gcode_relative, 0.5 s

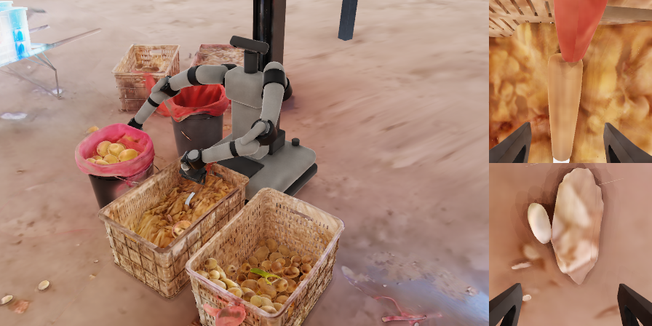R 268 -604 57, -3 -5 -100, 47 -88 3, 70. L 352 -48 235, -44 -3 -90, -7 100 0, 52. Base. Camera 1457 1006 1364, -67 -49 -56, -59 81 0

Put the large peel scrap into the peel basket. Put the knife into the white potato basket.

T1 G91 G1 X6.0 Y6.3 Z-12.0 A0.7 B-0.6 C0.3 S70.5
T2 G91 G1 X-0.8 Y0.2 Z-0.4 A0.1 B0.1 C-0.1 S53.8
